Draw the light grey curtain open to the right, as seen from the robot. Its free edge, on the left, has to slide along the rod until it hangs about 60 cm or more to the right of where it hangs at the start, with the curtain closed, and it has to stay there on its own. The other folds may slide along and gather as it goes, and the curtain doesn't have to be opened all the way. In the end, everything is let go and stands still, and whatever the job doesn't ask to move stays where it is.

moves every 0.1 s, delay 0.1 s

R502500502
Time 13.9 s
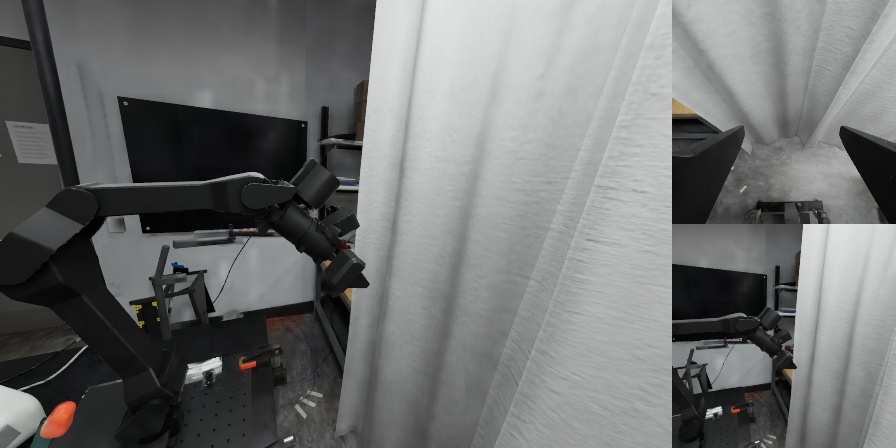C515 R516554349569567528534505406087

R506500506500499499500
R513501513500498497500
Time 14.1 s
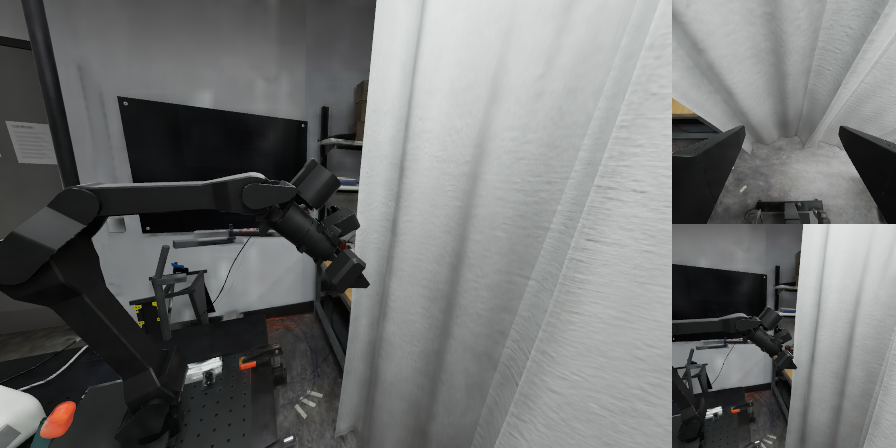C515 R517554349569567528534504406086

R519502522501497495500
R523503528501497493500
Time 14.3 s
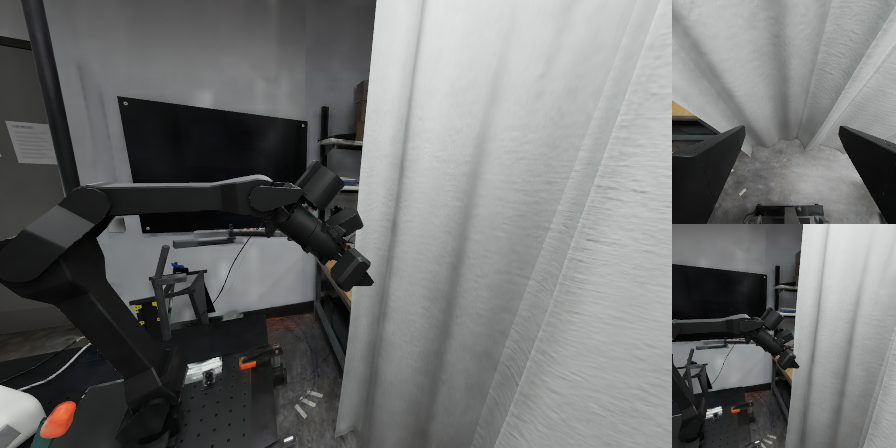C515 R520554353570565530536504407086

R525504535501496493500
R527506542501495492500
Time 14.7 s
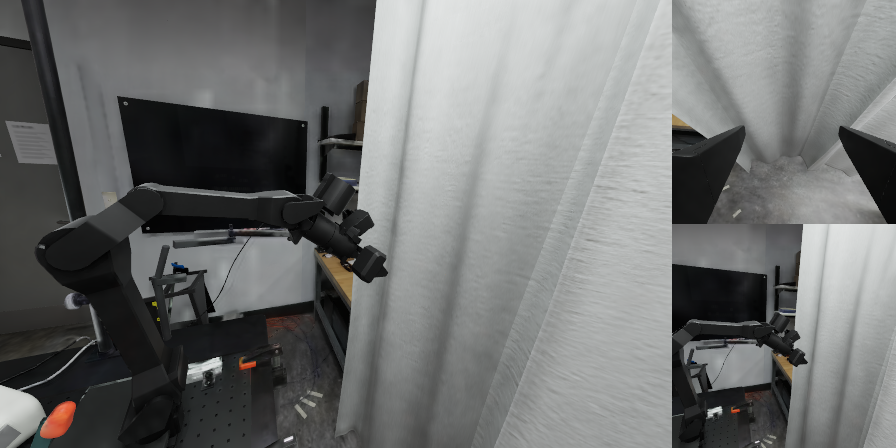C515 R530557368574557535542501409086

R520512558504494490500
R516514560504494490500
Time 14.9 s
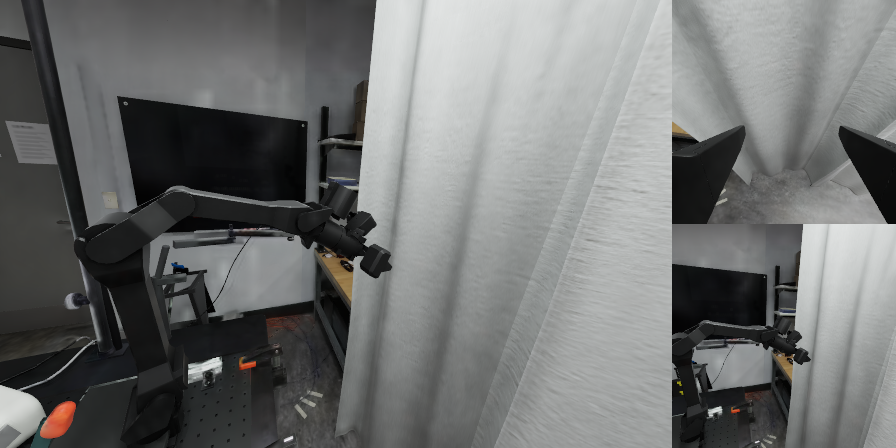C515 R535559379577551540546500411086

R510517563505494490500
R504518563506494490500
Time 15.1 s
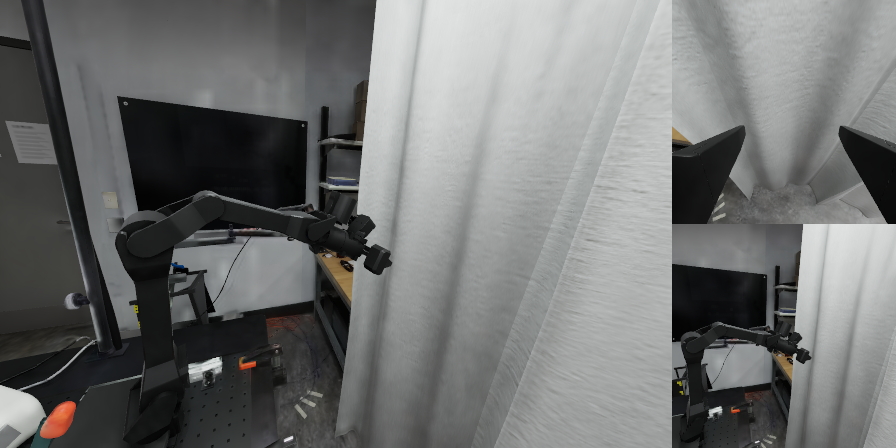C515 R537562391578544544550499413086

R498519562506494490500
R492521560506494491500
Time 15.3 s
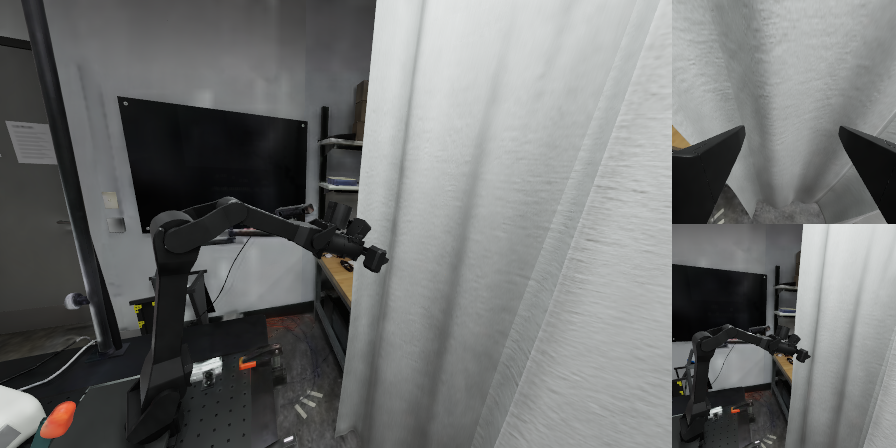C515 R538566404579537549553499415086

R487521556507494491500
R482521551507495492500
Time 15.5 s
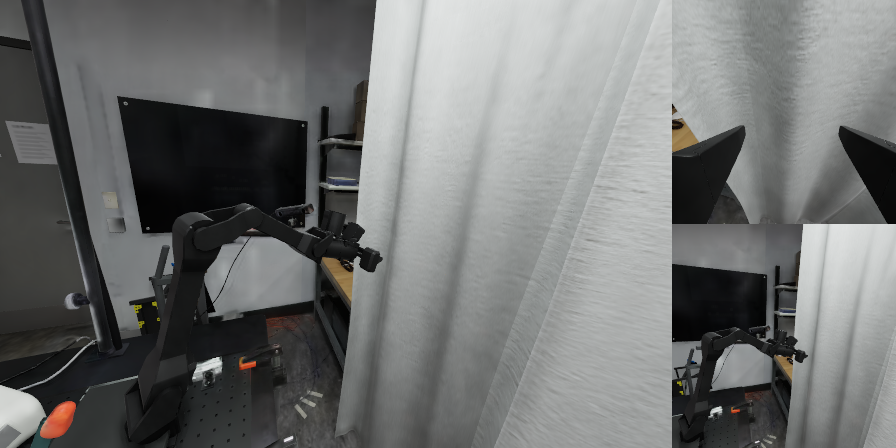C515 R536571416579530554557500418086

R480521545507495493500
R479520539506496495500
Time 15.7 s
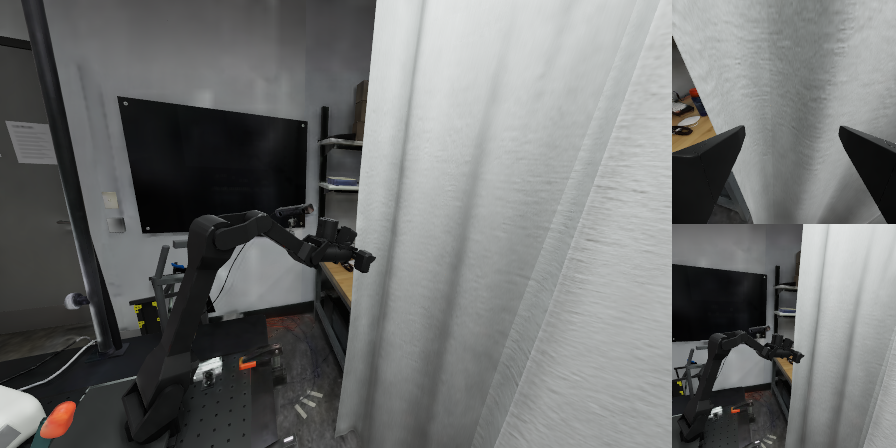C515 R532575426578522558560501420086

R479519533506496496500
R480515527506497496500
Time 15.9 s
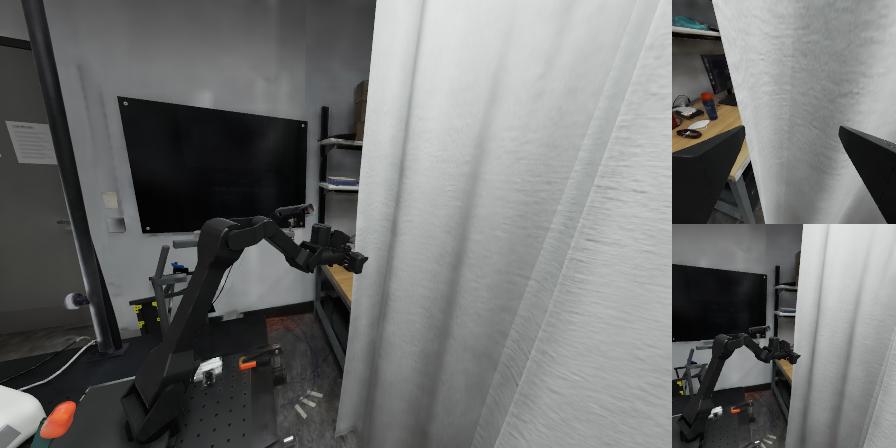C515 R527579434577517562562502422086

R483513520505497496500
R487510514503498498500
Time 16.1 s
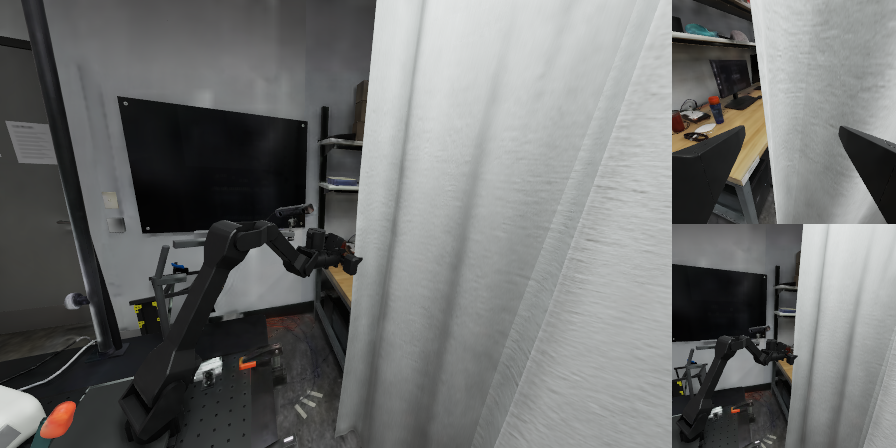C515 R523582439576513564564503424086

R493506507
R497502503
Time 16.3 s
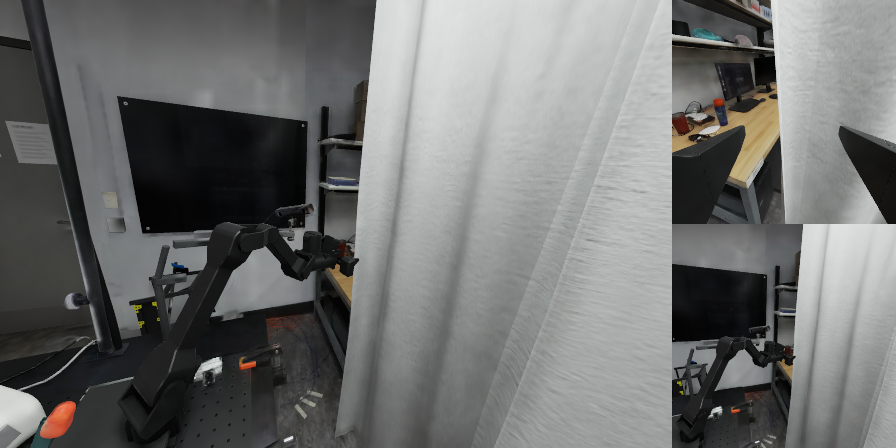C515 R521584441575511565565504424086

hold
hold
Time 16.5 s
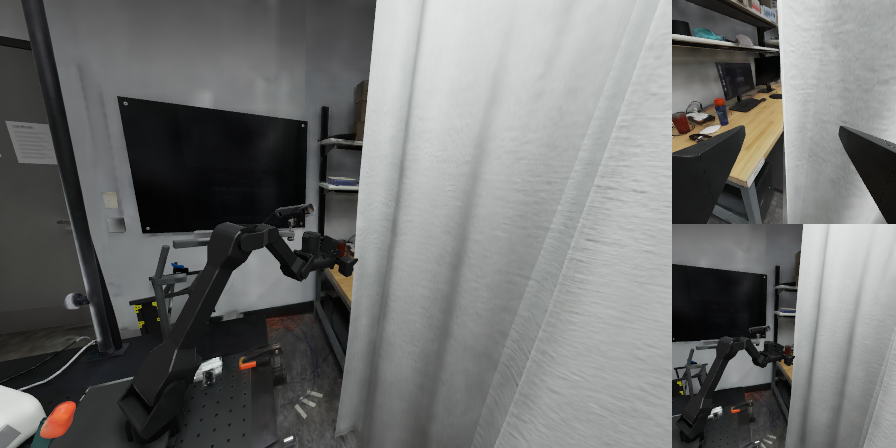C515 R520584442575511565565503424086

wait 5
R504500505500500499489
R507500510500500500489
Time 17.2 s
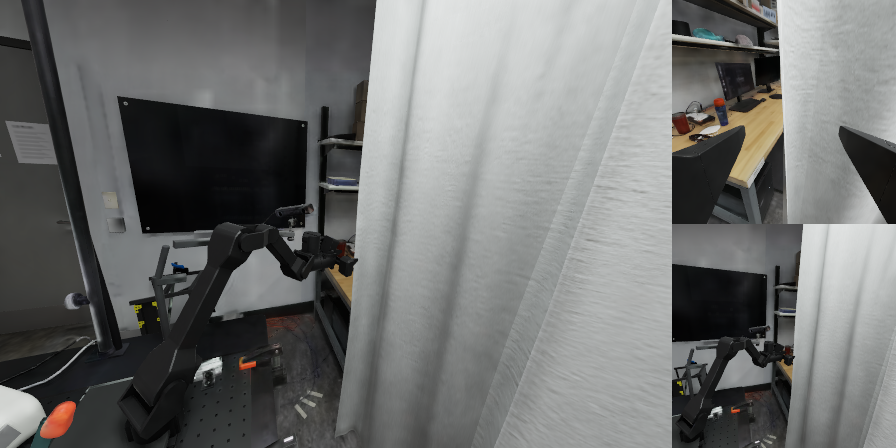C515 R521584442575510565565504424083

R509500511500500500484
R509500511
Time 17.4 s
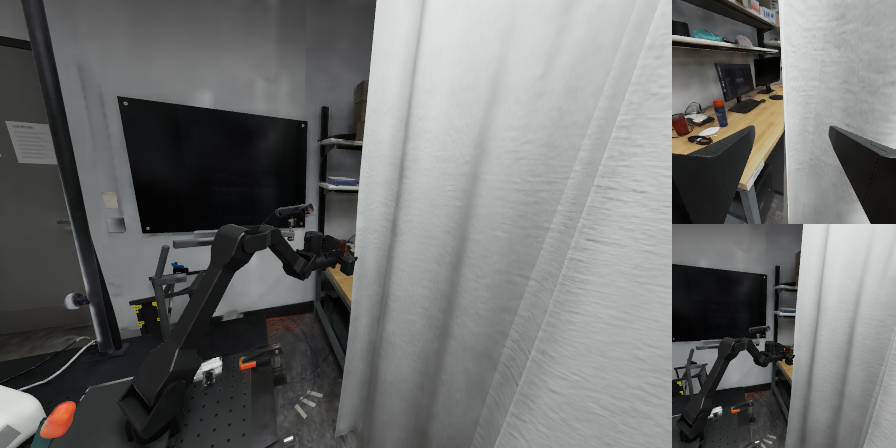C515 R522584444575510565565504424070

R506500507500500500493
R505500506500501500496
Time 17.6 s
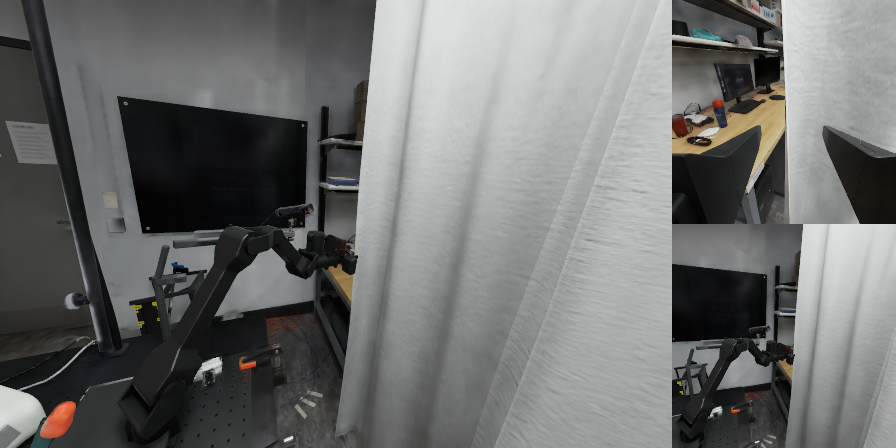C515 R524585446575510565565504424062

R507500506500501500486
R507500506
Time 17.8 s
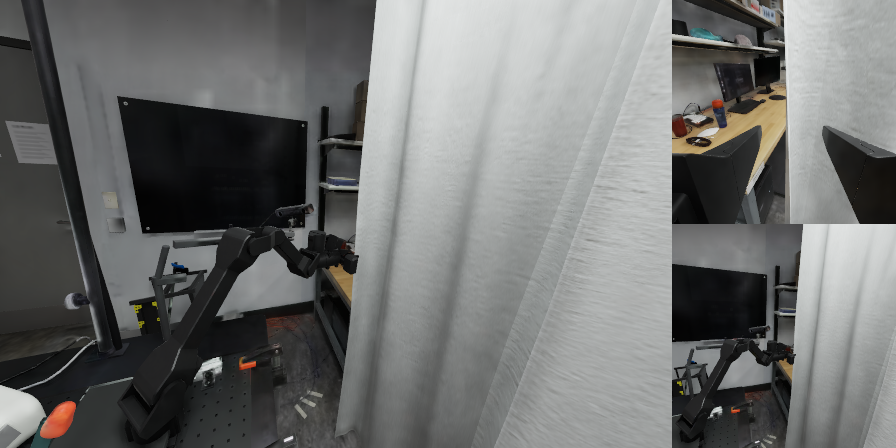C515 R525585447576510565565504424051

R506500506500500500496
R506501506500500500486
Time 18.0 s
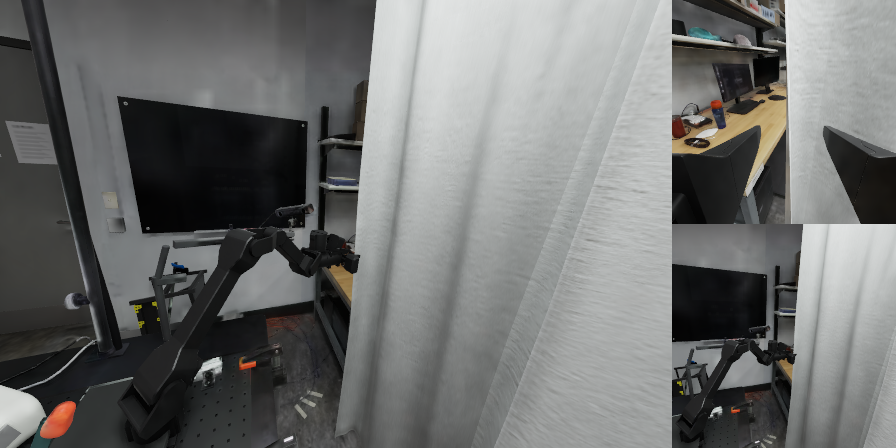C515 R526585448576510564564504424050

R506501505
R505499504
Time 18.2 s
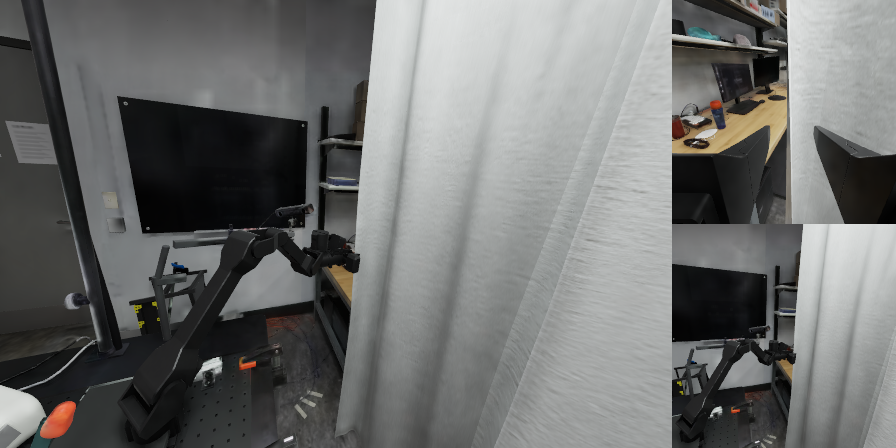C515 R527585450576510564564504424042

R504500504500500500488
R503500504500500500490
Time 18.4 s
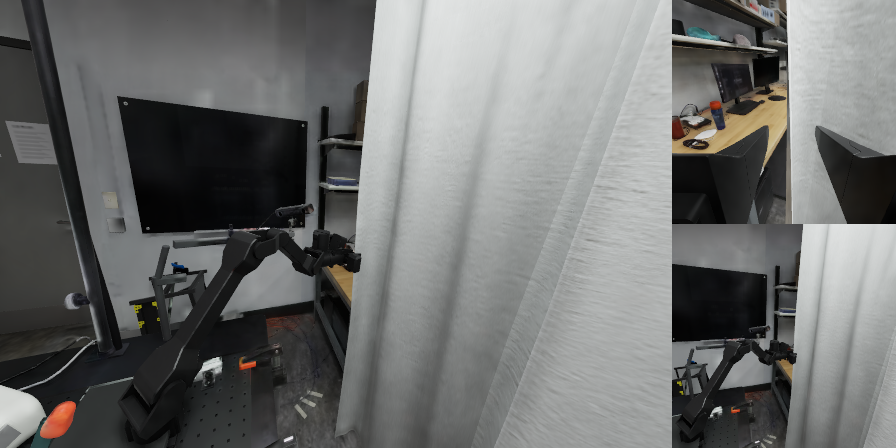C515 R528585450576510564564504423039

R504500503
R504500503500500500505
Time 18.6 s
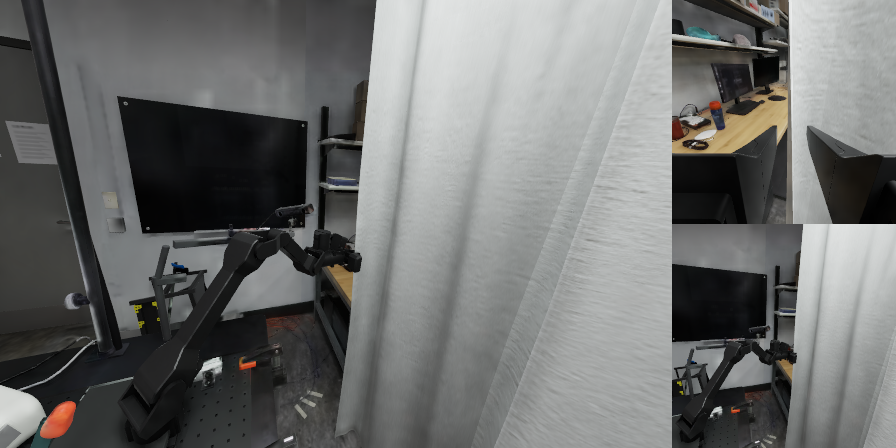C515 R529585451576510564564504423031

R504501503
R503501503
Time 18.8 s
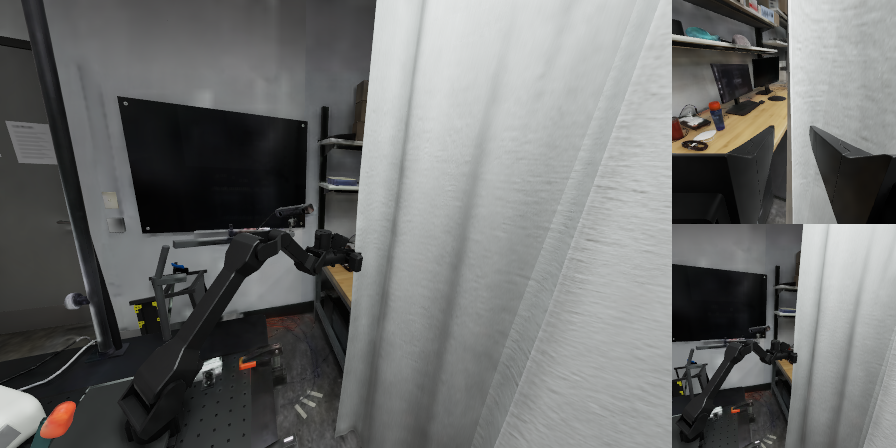C515 R530585452576510564564504423032

R503501503500500500490
R504500503500500500490
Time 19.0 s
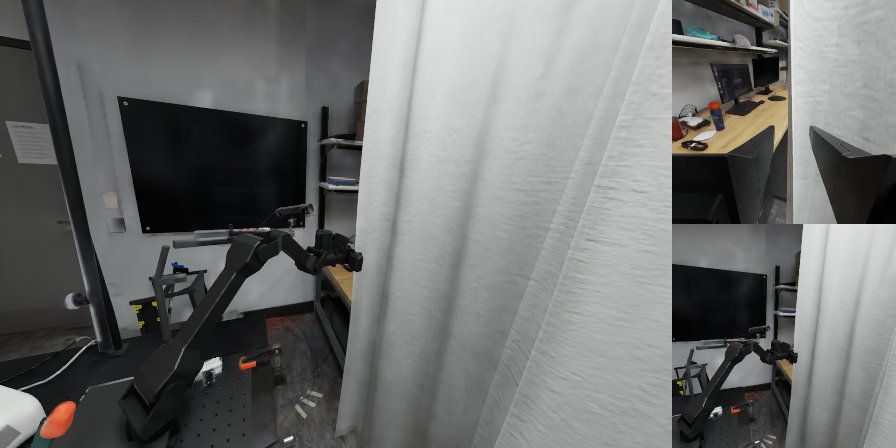C515 R530585453576510564564504423029

R503500503
R504500502500501500506
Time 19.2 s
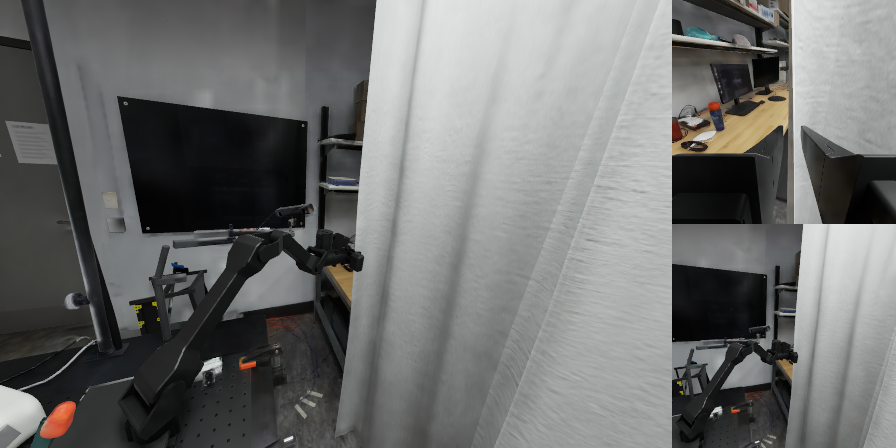C515 R531585453576510564564504423020

R504501503
R504500503
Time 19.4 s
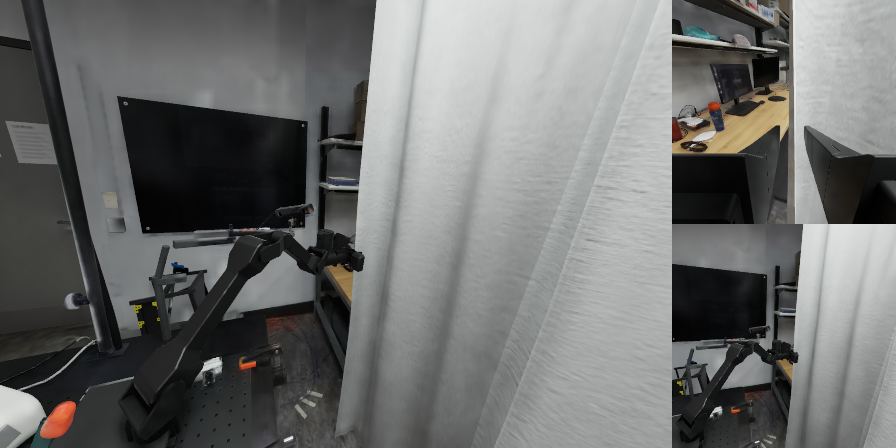C515 R532585454576510564564504423022

R503500502
R501500501500500500478
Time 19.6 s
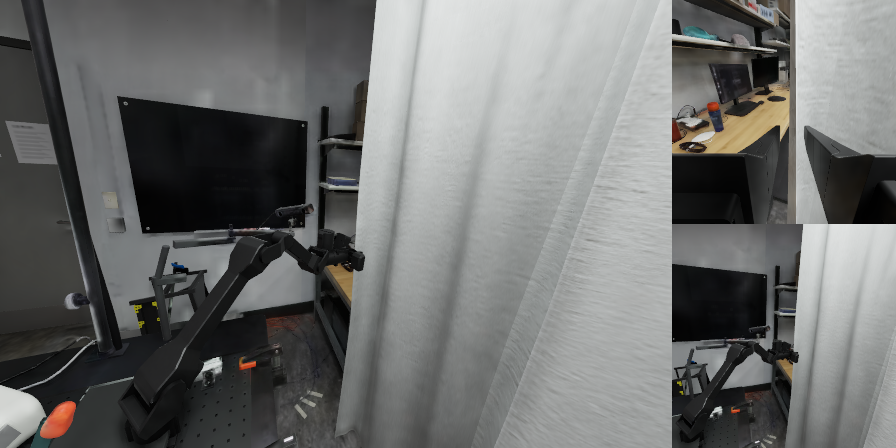C515 R532585454576510564564504423022

R501500500500500500478
R500500500500500500491
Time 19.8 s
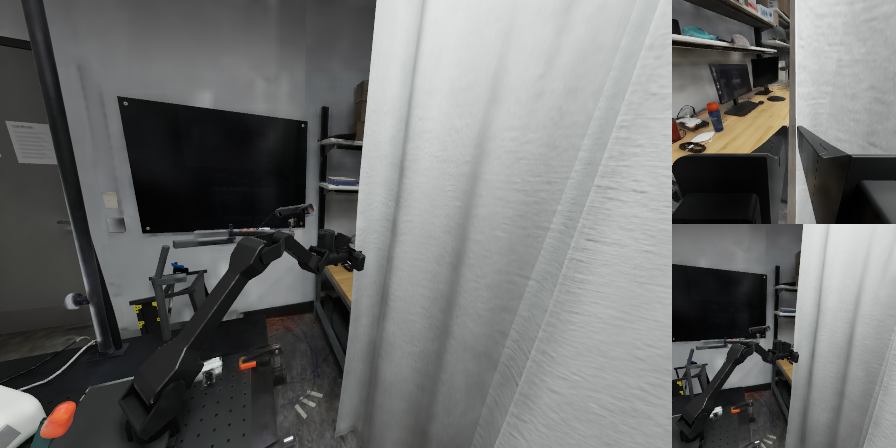C515 R532585455576510564564504423006

hold
hold
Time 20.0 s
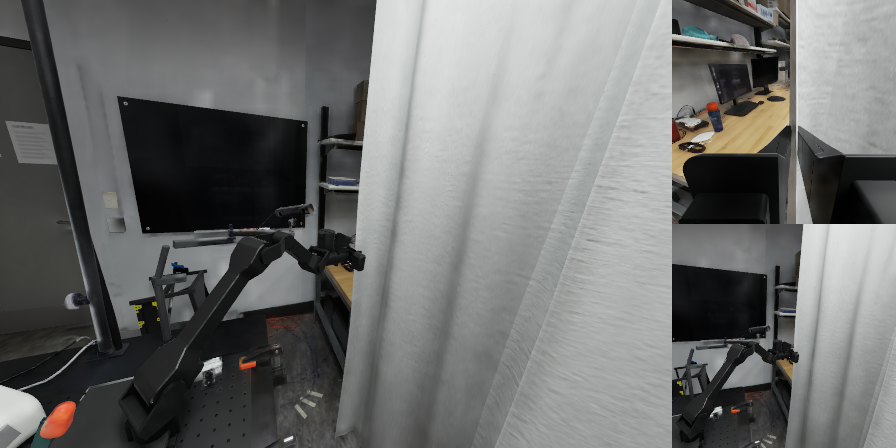C515 R533585454576510564564504423002

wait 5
R503500494500500500508
R505500488
R506501485
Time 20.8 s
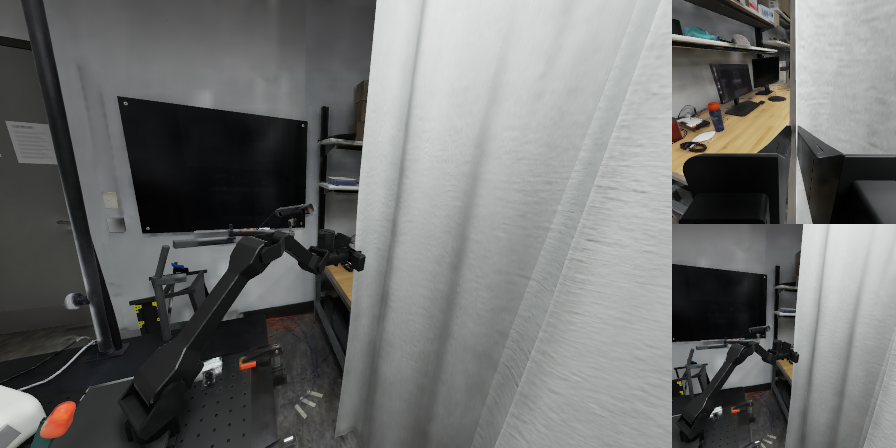C515 R532585454576510564564504424002

R507501484
R507500485
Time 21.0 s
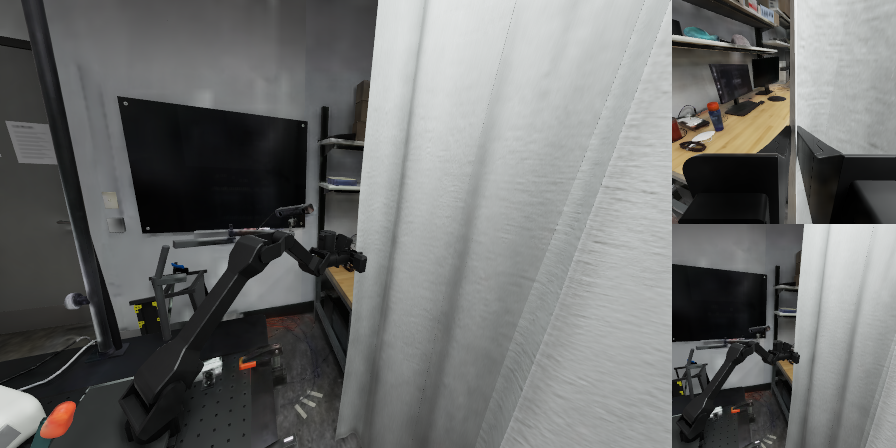C515 R533585451576510564564504424003

R506500485
R507500484
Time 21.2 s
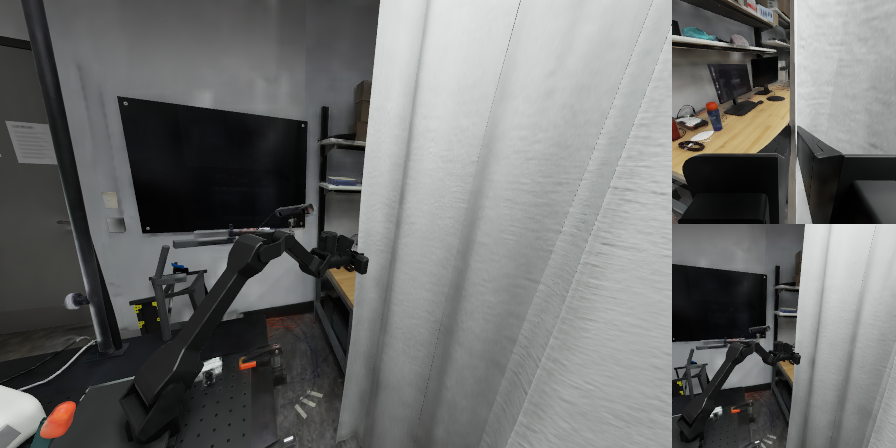C515 R535585448576510564564504424003

R507500484
R507500485
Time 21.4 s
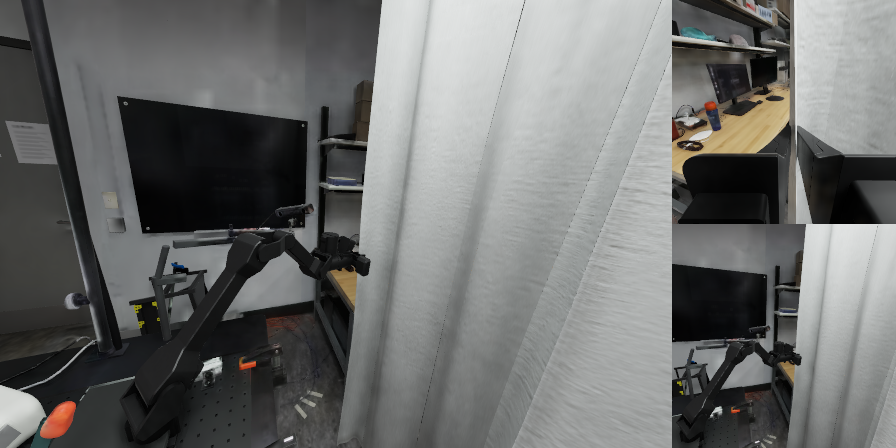C515 R536585445576510564564504424003

R506500485
R506500485
